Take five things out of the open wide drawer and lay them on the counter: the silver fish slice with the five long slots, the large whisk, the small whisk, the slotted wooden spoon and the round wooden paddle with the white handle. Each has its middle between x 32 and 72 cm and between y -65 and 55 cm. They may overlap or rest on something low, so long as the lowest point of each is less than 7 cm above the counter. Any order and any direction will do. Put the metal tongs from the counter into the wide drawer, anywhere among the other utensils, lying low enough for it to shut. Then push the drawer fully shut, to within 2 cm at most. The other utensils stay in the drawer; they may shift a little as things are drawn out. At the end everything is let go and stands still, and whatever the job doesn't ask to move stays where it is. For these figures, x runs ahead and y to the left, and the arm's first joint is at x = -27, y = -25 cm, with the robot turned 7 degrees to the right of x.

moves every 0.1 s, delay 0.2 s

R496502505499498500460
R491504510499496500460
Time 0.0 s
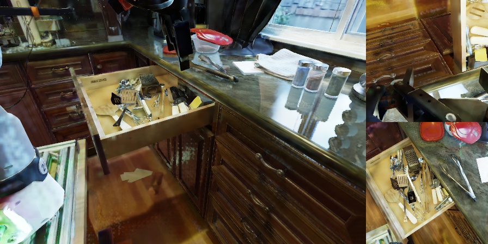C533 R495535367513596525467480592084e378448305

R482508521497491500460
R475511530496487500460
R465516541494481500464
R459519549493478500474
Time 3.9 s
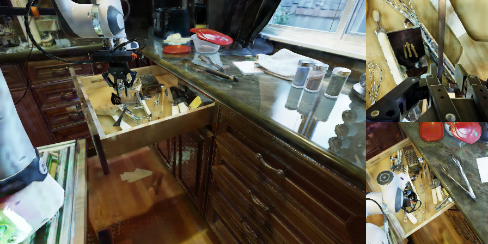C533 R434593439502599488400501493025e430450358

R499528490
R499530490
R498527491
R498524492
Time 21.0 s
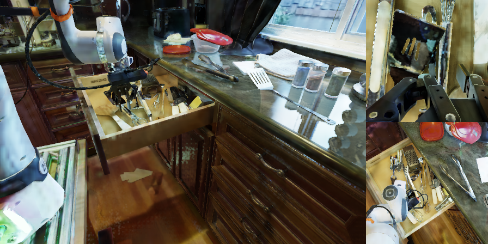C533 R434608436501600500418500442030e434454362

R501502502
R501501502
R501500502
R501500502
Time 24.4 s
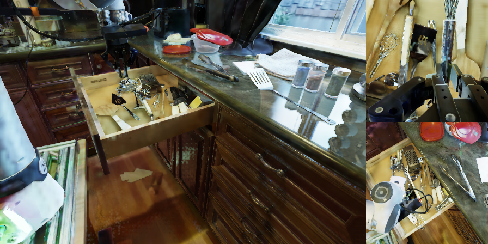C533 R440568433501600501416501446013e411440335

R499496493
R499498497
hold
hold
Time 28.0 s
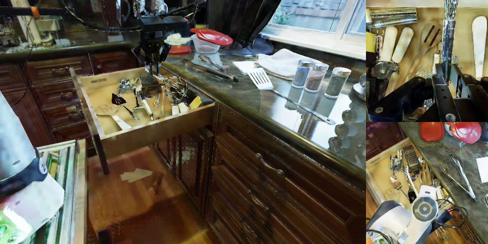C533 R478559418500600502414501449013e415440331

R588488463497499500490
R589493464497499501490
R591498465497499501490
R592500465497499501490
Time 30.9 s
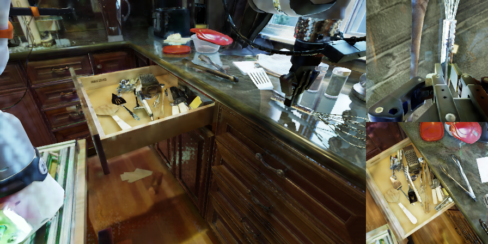C533 R575569380500600500412500452013e469466342

hold
hold
hold
hold
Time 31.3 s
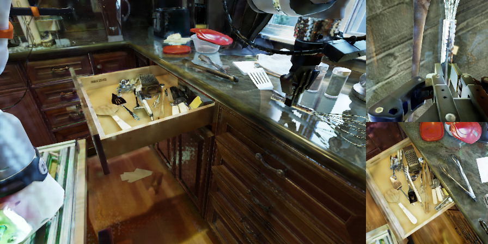C533 R576569380500600500413500452013e469466342

R499500500500500500539
R499500500500500500539
R498500500500500500537
R498500500500500500528
R498499500500500500519
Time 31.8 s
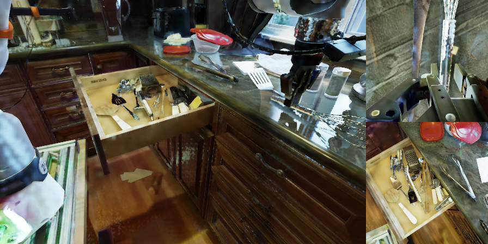C533 R576569380500600500413500451033e469466342

R498499500501500500510
R498492500
R498485500
R496470500
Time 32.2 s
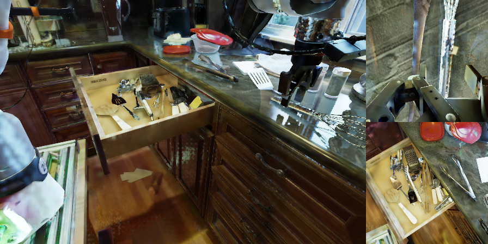C533 R576569380500600500413500451052e468466342

R493457500500499500500
R473451504
R454450508500498502500
R429466513500497502500
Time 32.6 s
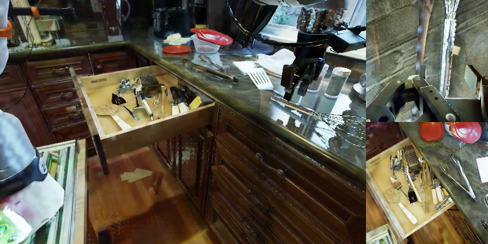C533 R577561381502600500413502451052e465463341

R409483516500497502500
R395497516499498502500
R390504515500498501500
R389506513
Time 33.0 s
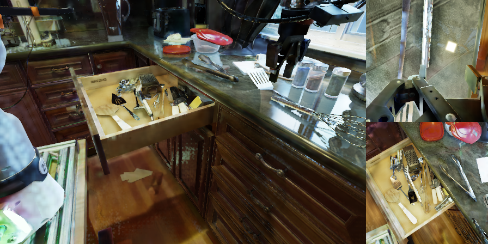C533 R559553387500600500415500447052e453454340

R390505511500499499500
R392503510
R394502511500499498500
R395502511
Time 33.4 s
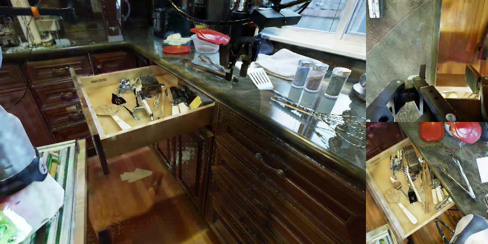C533 R529555394498600499417498444052e436445336

R396503512501500498500
R398503512502500498500
R399503513503500498500
R401504513503500498500
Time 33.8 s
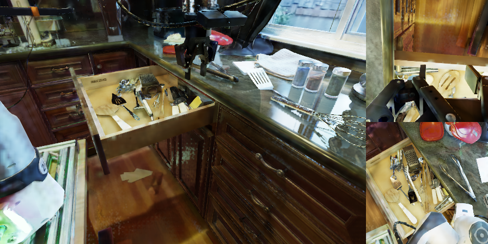C533 R499557400499600498420498441052e420440331

R402506512503501498500
R406515512502501499500
R410524511502501499500
R420539509502501499500
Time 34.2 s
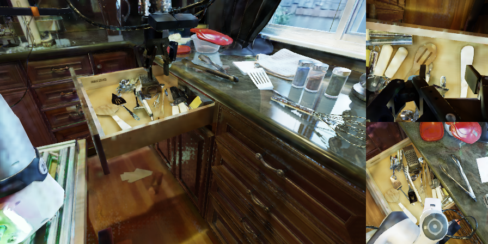C533 R470560407499600498422498438052e407439325

R429551508502501499500
R445559505
R456565505502501500500
R469562505
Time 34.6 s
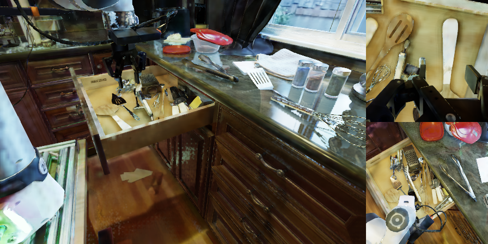C533 R447572410502600499424501436052e404440325

R478558504
R486545504500502502500
R492535503
R496523503
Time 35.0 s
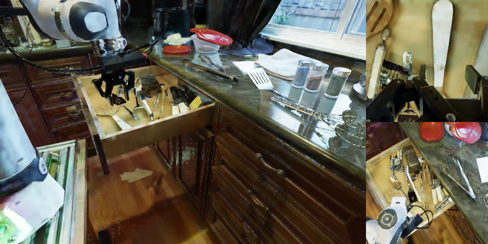C533 R438588411501600500424501435052e410440334

R499514503
R501507503
R502503503
R502501503
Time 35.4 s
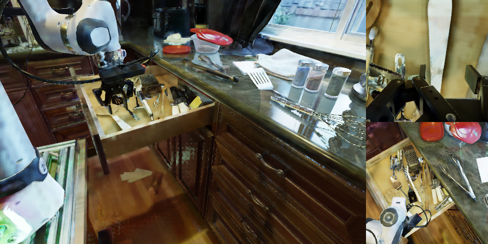C533 R437594411500600500424500435052e416441340

R502501502
R502501502
R502501501
hold
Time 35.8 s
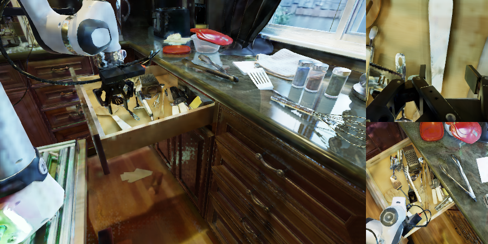C533 R437594412500600500423500436052e416441340

hold
hold
hold
hold
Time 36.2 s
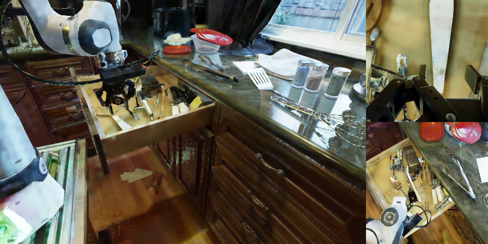C533 R437594412500600500423500437052e417442341

hold
R500505500
R500510500
R500518500
R500525500
R500530500
